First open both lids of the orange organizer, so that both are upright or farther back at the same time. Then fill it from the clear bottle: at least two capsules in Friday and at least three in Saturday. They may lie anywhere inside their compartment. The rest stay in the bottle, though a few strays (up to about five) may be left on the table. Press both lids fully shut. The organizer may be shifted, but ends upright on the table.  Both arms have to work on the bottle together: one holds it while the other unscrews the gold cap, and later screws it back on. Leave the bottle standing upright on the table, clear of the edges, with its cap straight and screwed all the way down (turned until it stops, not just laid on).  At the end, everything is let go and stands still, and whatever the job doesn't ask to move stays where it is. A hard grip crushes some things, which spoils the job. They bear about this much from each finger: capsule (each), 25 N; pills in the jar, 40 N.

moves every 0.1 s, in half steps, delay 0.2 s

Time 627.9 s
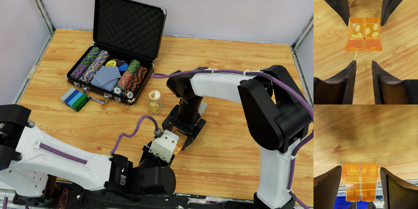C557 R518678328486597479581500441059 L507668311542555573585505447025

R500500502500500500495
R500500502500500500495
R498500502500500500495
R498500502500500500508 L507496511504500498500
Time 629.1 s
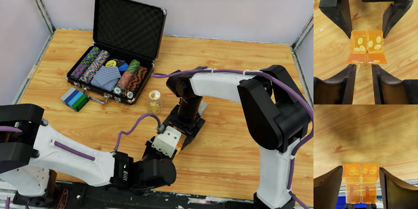C557 R518678329486597479581500441056 L510670318544548576584508446025

L530476542516496481500
L527478534514496481500
L525484530513496483500
R498500494 L520490528509494483500
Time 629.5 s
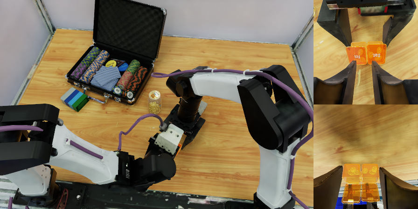C557 R518678330486597481581500441056 L513670322546542578583509446025

R495500490 L516496525505494486500
R493498489 L512502523503494488500
R493498489 L508510519501496492500
R493498489496498502516 L506518520502496494500
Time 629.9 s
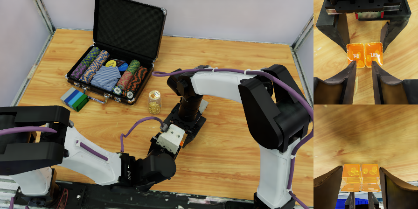C557 R519678330487597482581500441056 L515670323548536580584507446025

R493498489496500502516 L501524518
R495498488496500502513 L499524514
R503500494 L495520506
R510502499 L492520503497502506500
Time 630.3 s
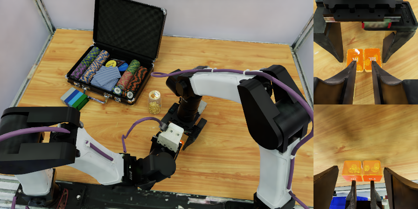C557 R517678329485597480581501442072 L517670325548532582586503449025

R510504499 L492520503497502506500
R510504501 L492520503497502506500
R510502499 L492520503497502506500
R508504499 L490520501497502506500
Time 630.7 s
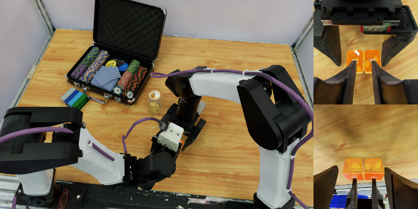C557 R516678329484597479581501442072 L517670326548532582586503449025

R508502497 L490520501497502508500
R506502500 L490518499499502508500
L490518499499502508500
L490518499499502508500
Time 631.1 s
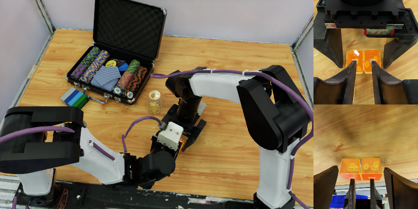C557 R517678328485597479581500442072 L517670326548532582586502449025

R500498504 L490518497497502508500
R500498502 L490518497497502508500
R498496502 L490518499497502508500
R498496502 L490518499497502510500
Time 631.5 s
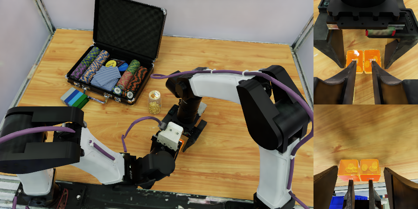C557 R517678328486597479581499442072 L517671326548532582586502449025

L490518499497502510500
R498496502 L490518497497502510500
L490518497499502508500
L490518497499502508500
L490518497497502508500
L490518497497502510500
L490518497497502510500
L490518497497502510500
L490518497497502510500
L492518497497502508500
R501478508502500502512 L490500497497502508500
R503460512502500502512 L490484495497502510500
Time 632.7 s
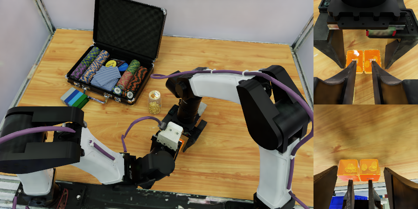C557 R517678328486597479581499442072 L517670326548531582586502449025

R510446523502500502512 L485466483493502513513
R513438537 L482448471489500513513
R515450537 L487444467489500509532
R516466525 L499438468490500499523
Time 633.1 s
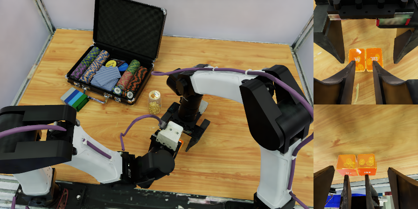C557 R518673330486597479580499440086 L513670325546538581585508448037

R513478515500494500500 L511440469491500493516
R509482513500492500500 L516444473493498489500
R507484515502494502500 L522440476495498486500
R507488517502494502500 L526436478497498482500
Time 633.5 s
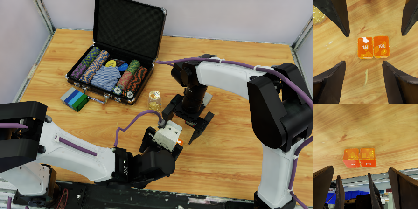C557 R520669333485597479580499440086 L509668322542546578584513447059

R507492515 L526432480496498480500
R507490517 L527430482496498478500
R503494516 L531432485498498478500
R503498510 L533436487498498476500
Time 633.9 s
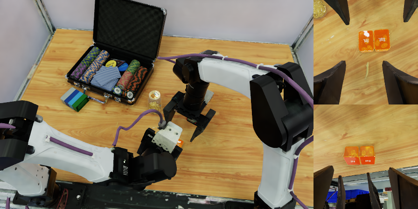C557 R521667335485597479580499440086 L507666320540549577584514447059

R503502508 L535442489500498476500
R501502508 L535442489500498476500
R501502508 L537440491502500474500
R501502508 L539440491502500474500
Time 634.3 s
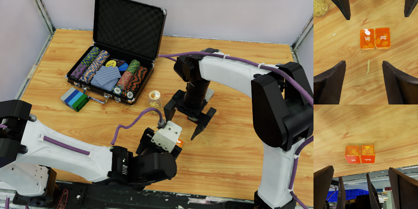C557 R521667335485597479580499440086 L507666319539550577584515448059

R501504508 L536444493502500476500
R500506506 L526460498503498482500
R500506504 L512480503501496490500
R500508500 L502496504
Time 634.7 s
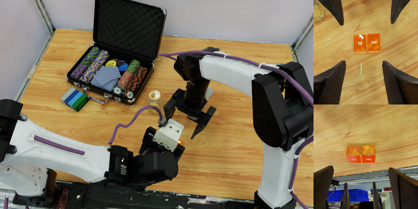C557 R521666336485597480581501442086 L512659318545546576584506446059

R500506500 L498500504
R500504498 L498500504
hold
hold
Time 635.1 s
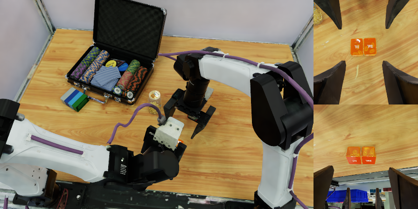C557 R522667336485597479582500442086 L512659318545545577585505448059

hold
hold
hold
L498504500
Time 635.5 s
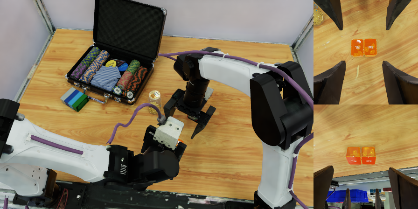C557 R522667336485597479582500442086 L512658318545545578585505448059

hold
hold
L498504500
hold
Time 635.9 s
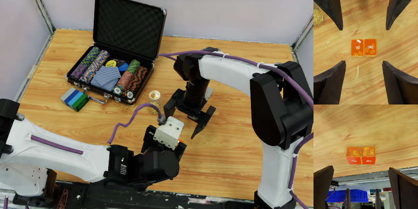C557 R522667336485597479582500442086 L512658318545545578585505448059

hold
hold
hold
hold
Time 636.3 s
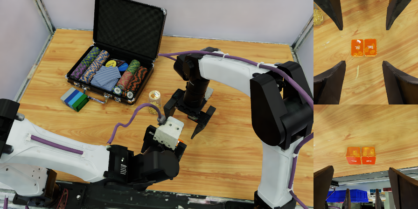C557 R522667336485597479582500442086 L512658318545545578585505448059

hold
hold
hold
hold
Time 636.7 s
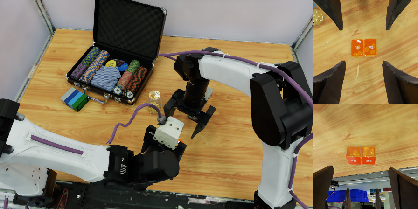C557 R522667336485597479582500442086 L512658318545545578585505448059

done
